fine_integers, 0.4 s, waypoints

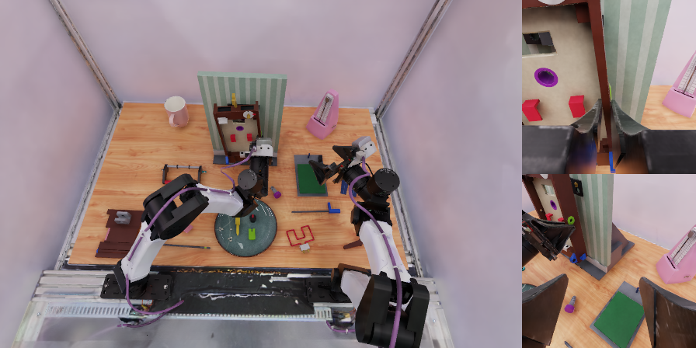R 335 -244 255, 79 60 5, 61 -80 0, 86. L 428 -54 206, 97 -1 25, -1 -100 0, 10. Camera -120 -49 917, 50 -1 -86, 1 -100 2
33470,-24376,25523,-18001,-6065,-18833,8580,42821,-5415,20604,19157,-87,24818,996

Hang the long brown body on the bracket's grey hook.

33480,-24371,25534,-18003,-6048,-18833,8580,44348,-5917,19962,19116,-1583,25009,0
